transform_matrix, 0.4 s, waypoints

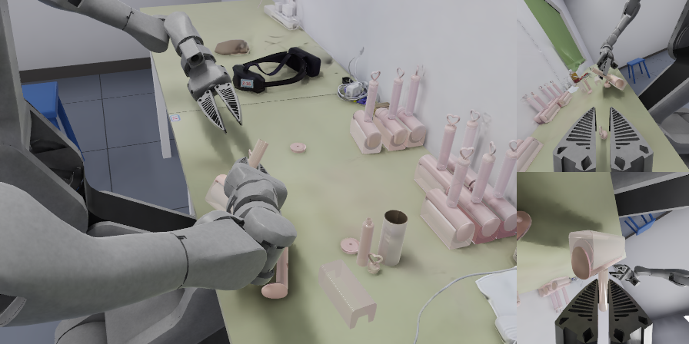R 400 -63 129, 26 93 -27, -82 36 45, 21. L 415 144 113, 13 -93 -34, -91 2 -41, 32. Camera 161 -839 677, 26 78 -57, 95 -31 0
right matrix: -0.512 -0.820 0.257 0.400 -0.107 0.357 0.928 -0.063 -0.852 0.448 -0.270 0.129; gripper: 0.021
left matrix: -0.386 -0.913 0.129 0.415 -0.367 0.024 -0.930 0.144 0.846 -0.407 -0.345 0.113; gripper: 0.032

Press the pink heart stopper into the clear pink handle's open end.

right matrix: -0.340 -0.808 0.482 0.383 -0.001 0.513 0.859 -0.083 -0.940 0.291 -0.175 0.127; gripper: 0.003
left matrix: -0.263 -0.954 0.145 0.424 -0.418 -0.023 -0.908 0.146 0.869 -0.299 -0.393 0.095; gripper: 0.033
